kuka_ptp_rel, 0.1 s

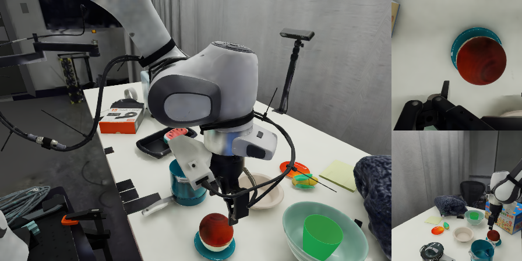R joints 7 10 -22 -142 8 153 -15, 461 -125 118, 0 0 -100, 10 100 0, 88. Camera 237 -435 519, 40 78 -47, 89 -45 0

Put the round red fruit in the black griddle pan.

PTP_REL {A1 -0.03, A2 1.34, A3 0.41, A4 -0.39, A5 1.71, A6 1.58, A7 -1.16}
